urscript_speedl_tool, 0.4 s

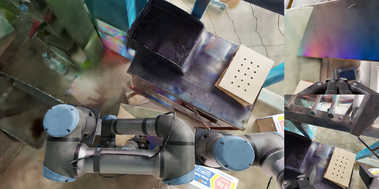R 447 485 286, 9 88 47, 98 0 -19, 88. L -7 1218 -16, 27 93 26, -10 30 -95, 0. Camera 1527, 0 98 20, 100 0 0

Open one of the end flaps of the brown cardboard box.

speedl(in_tool([0.000, 0.000, 0.000, 0.00, 0.00, 0.00]), a=5) # right
rq_move(0) # right
speedl(in_tool([0.032, 0.023, 0.079, 0.02, 0.12, -0.04]), a=5) # left
rq_move(255) # left
